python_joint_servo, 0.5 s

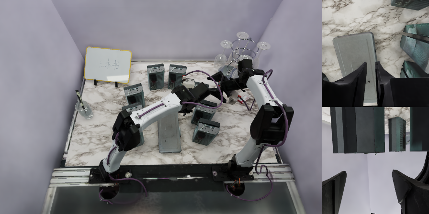R joints -6 102 86 -57 -44 113, 403 -199 205, 27 67 -69, -93 37 0, 80. L joints -58 120 116 -66 -27 -47, 293 -55 161, 56 -1 -83, -10 -99 -6, 17. Camera -146 61 940, 50 -1 -87, -2 -100 1
right.servo_j([-0.099, 1.786, 1.505, -1.001, -0.759, 1.974])
right.gripper.move(0.080)
left.servo_j([-1.015, 2.091, 2.022, -1.150, -0.480, -0.817])
left.gripper.move(0.017)

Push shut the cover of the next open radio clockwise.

right.servo_j([-0.167, 1.540, 1.301, -1.070, -0.874, 1.857])
right.gripper.move(0.086)
left.servo_j([-0.987, 1.999, 1.856, -1.142, -0.266, -0.968])
